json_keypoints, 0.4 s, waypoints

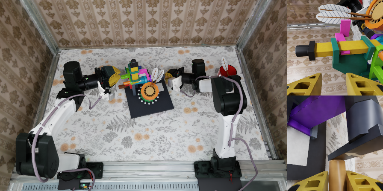R 469 -105 73, 37 87 -33, 51 11 85, 18. L 339 123 278, 41 -90 -15, -6 14 -99, 26. Camera -161 0 965, 50 2 -87, 0 -100 -2
{"right": {"points": [424.6, -209.2, 113.0, 459.3, -107.1, 57.1, 478.4, -103.0, 89.2]}, "left": {"points": [289.4, 231.3, 295.8, 337.4, 126.6, 254.9, 340.2, 120.3, 300.6]}}

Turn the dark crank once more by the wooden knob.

{"right": {"points": [418.4, -211.9, 103.7, 451.7, -108.5, 49.8, 469.1, -104.4, 79.4]}, "left": {"points": [289.4, 231.4, 295.8, 337.4, 126.7, 255.0, 340.2, 120.4, 300.6]}}
